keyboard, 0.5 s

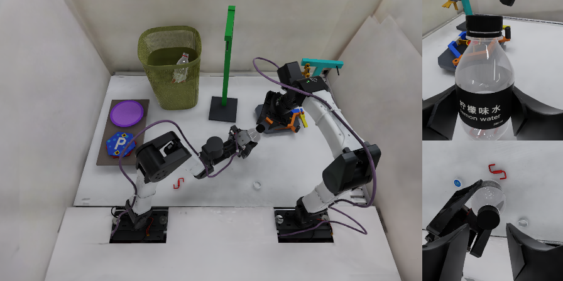R 201 730 494, -28 92 28, 90 35 -25, 48. L 162 822 486, 85 -5 53, 53 14 -84, 55. Camera 943, 0 87 50, 100 0 0

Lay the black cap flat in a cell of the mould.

R> a1 f6 w1 L> x41
